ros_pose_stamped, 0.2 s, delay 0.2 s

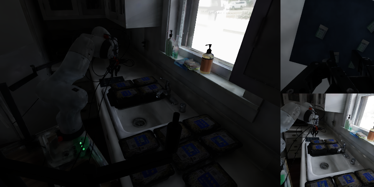R 548 505 51, -3 4 -100, -100 0 3, 35. Camera -92 -675 673, 54 66 -53, 78 -63 0
pose: {position: {x: 0.5484, y: 0.5047, z: 0.0511}, orientation: {x: -0.706, y: 0.708, z: 0.026, w: 0.001}}
gripper: {position: 0.0353}

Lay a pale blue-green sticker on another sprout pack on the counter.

pose: {position: {x: 0.5566, y: 0.5177, z: 0.0359}, orientation: {x: -0.703, y: 0.711, z: 0.003, w: -0.003}}
gripper: {position: 0.0357}
